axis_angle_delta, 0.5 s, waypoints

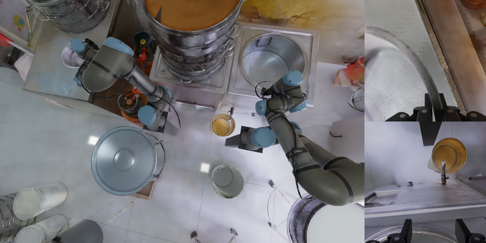R 280 -378 207, 0 -1 -100, 9 100 -1, 56. L 343 903 228, 18 42 -89, -35 -82 -46, 10. Camera -133 1 1296, 14 12 -98, 20 -97 -9

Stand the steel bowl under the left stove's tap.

right position: 0.0 0.0 0.0; gripper: 5.6
left position: -4.9 -19.2 2.6; rotation: 0.01 -0.01 1.00 11.8; gripper: 0.0
